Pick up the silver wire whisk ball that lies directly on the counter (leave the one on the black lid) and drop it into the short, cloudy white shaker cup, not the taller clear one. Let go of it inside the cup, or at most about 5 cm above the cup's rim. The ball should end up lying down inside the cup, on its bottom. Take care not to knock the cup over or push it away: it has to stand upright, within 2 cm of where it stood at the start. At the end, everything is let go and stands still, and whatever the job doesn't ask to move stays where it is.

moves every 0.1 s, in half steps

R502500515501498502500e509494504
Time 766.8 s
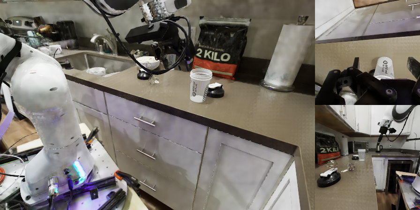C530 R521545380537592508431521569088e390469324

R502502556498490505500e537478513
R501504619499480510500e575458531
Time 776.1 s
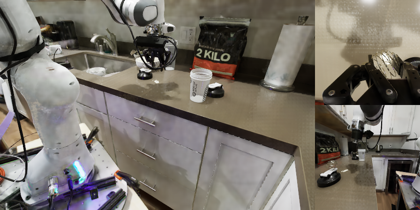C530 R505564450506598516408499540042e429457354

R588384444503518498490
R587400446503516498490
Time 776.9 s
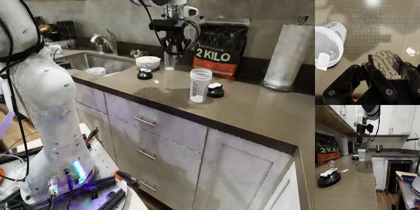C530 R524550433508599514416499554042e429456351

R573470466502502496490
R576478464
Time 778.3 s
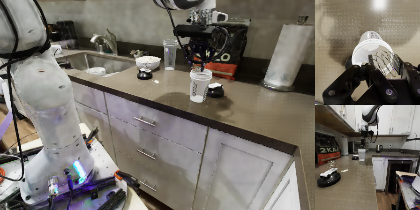C530 R545554415507599510418500557042e438457354

R536484507510496494490
R538484506509496492490
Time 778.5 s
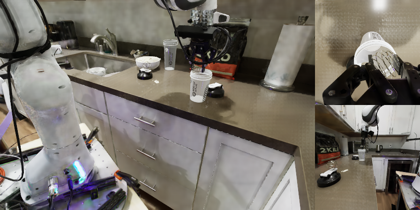C530 R545555414506599510418500557042e438457354

R534482511509496492490
R530480513511496491490
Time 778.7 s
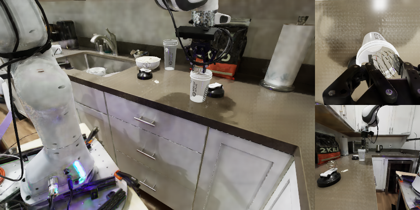C530 R546555413507599510418500557042e439458355

R528478517511494491490
R525478516511494491490
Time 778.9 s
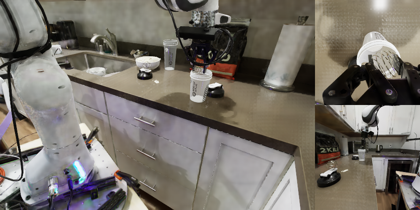C530 R547555413507599510418500557042e439458355

R523478517510496494490
R523478517510496494490
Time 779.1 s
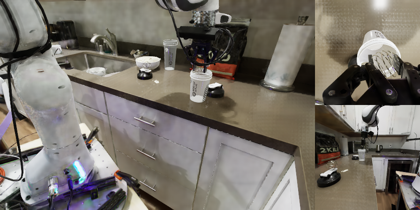C530 R547555414508599512417500556042e439458355

R520480512509496495490
R514486508505498497490
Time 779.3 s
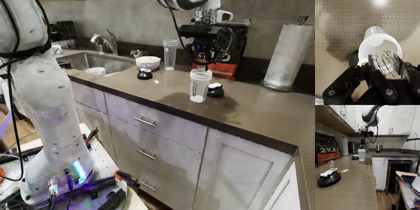C530 R549553415509599514417500555042e439458355

R507494505
hold
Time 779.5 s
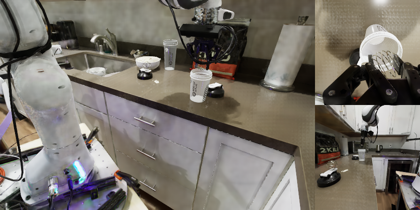C530 R550552415509598515417500555042e439458355

hold
hold
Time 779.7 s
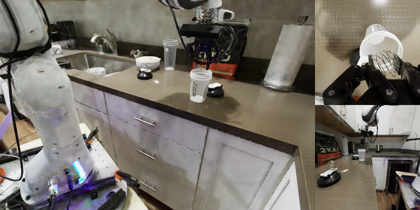C530 R550552415509599515417500555042e439458355

hold
hold
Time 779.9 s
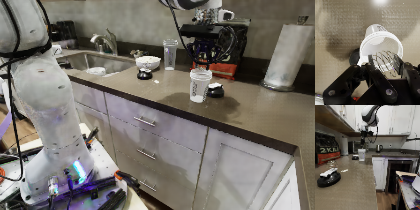C530 R550553415509599515417499555042e439458355

hold
hold
R498498501500500500529
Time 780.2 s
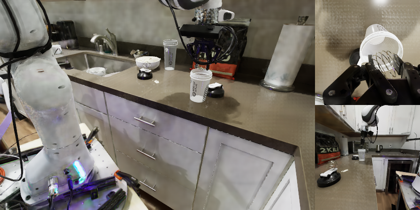C530 R550553415509599515417500555042e439458355

R498498501500500500529
R498500501500500500529
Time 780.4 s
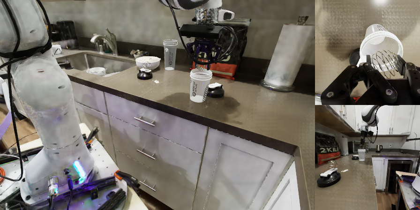C530 R550553415509599515417500555053e439458355

R498500501500500500521
R496500500500500500513
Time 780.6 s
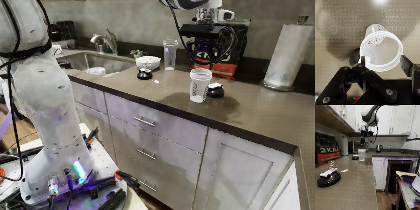C530 R550553415509599515417500555068e439458355

hold
hold
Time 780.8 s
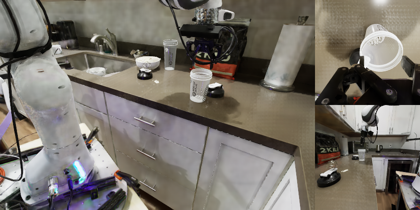C530 R550553415509599515417500555071e439458355

hold
hold
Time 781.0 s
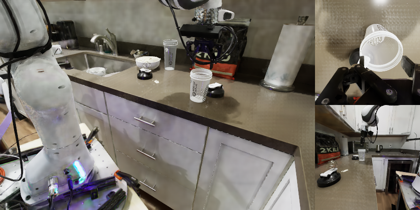C530 R550553415509599515417500555071e439458355

hold
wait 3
R497476499500500500517
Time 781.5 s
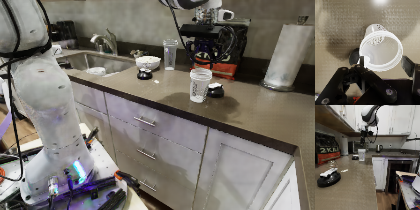C530 R550552415509599515417500555072e439458355

R497452499500500500517
R497416499500500500515
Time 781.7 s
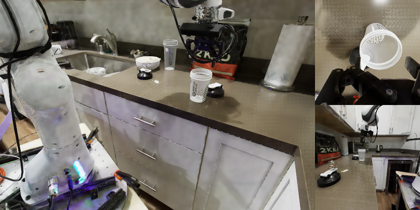C530 R550550416510598515416500555085e439457354

R496390498500500500506
R495410496
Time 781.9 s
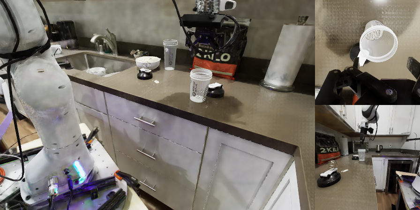C530 R550543416510598516416499554088e437457353

R496442493
R498476492
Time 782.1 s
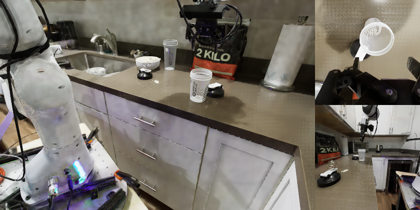C530 R550537416511598517416499554088e436457352

R498498492495502503500
R501502493495502503500
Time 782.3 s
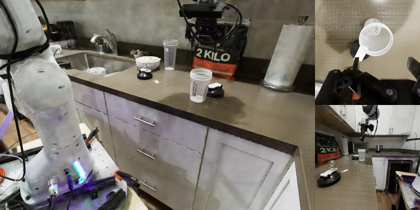C530 R549537416510598517416499554088e435457352

R503500494494502501500
R504500495
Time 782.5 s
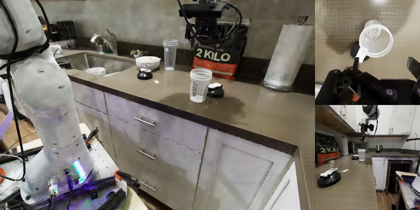C530 R549538415510598516416499555088e435457352

R506498499
R505500502
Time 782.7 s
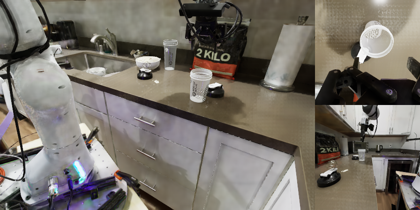C530 R549537415510598515416500555088e436457352

R504500502
hold
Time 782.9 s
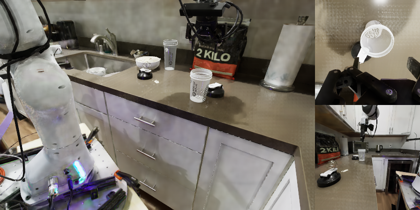C530 R549537415510598515416500555088e436457352

hold
hold
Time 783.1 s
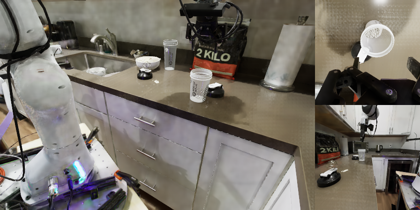C530 R550537415510598514416500555088e436457353

hold
hold
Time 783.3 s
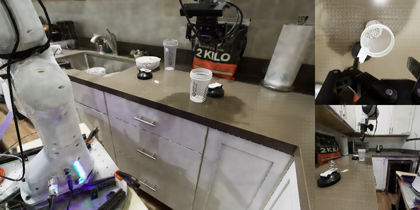C530 R550537415510598514416500555088e436457353

hold
hold
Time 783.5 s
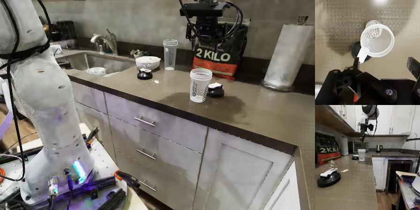C530 R550537415510598514416500555088e436457353

hold
hold
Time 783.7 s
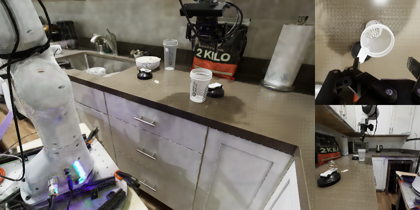C530 R550537415510598514416500555088e436457353

hold
hold
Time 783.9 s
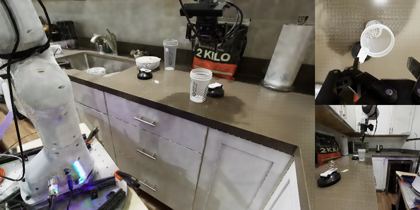C530 R550537415510598514416500555088e436457353

hold
hold
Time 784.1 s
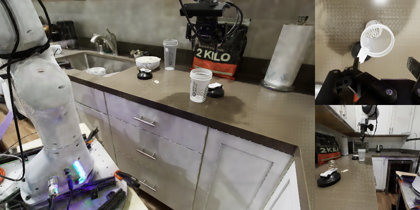C530 R550537415510598514416500555088e436457353

done
